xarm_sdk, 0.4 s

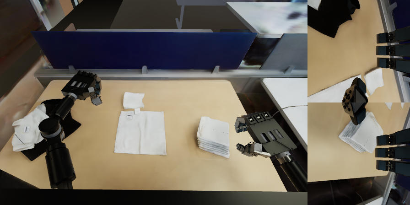R 361 -403 190, 15 -7 -99, -90 41 -16, 58, tips -113 -60 134, -120 -126 136, -94 -143 135, -71 -162 128. L 588 315 212, 0 1 -100, 88 48 1, 59, tips -112 60 135, -120 127 135, -95 146 135, -70 163 127. Base. Camera 42 0 808, 66 0 -75, 1 -100 0
right.set_servo_cartesian([360.6, -402.7, 189.7, -170.7, 0.0, -114.6])
right.set_gripper_position(430)
right.move_thumb(-113.0, -59.9, 134.3)
right.move_index(-120.1, -125.8, 135.8)
right.move_middle(-94.4, -143.5, 135.3)
right.move_ring(-70.6, -162.4, 128.0)
left.set_servo_cartesian([588.0, 315.0, 211.8, 179.6, -0.3, 118.8])
left.set_gripper_position(437)
left.move_thumb(-112.1, 60.2, 134.6)
left.move_index(-119.7, 126.5, 135.1)
left.move_middle(-95.3, 146.0, 134.5)
left.move_ring(-70.4, 163.5, 126.9)
base.move(0.0, 0.0, 0.0)

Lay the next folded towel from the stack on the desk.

right.set_servo_cartesian([360.7, -402.5, 189.7, -170.7, -0.1, -114.5])
right.set_gripper_position(426)
right.move_thumb(-113.1, -60.4, 133.9)
right.move_index(-119.8, -125.4, 135.8)
right.move_middle(-94.1, -143.1, 135.3)
right.move_ring(-70.5, -162.2, 128.0)
left.set_servo_cartesian([587.9, 315.0, 211.7, 179.6, -0.3, 118.7])
left.set_gripper_position(428)
left.move_thumb(-112.2, 61.1, 134.0)
left.move_ring(-69.9, 162.8, 126.9)
base.move(0.3, 7.1, 2.2)
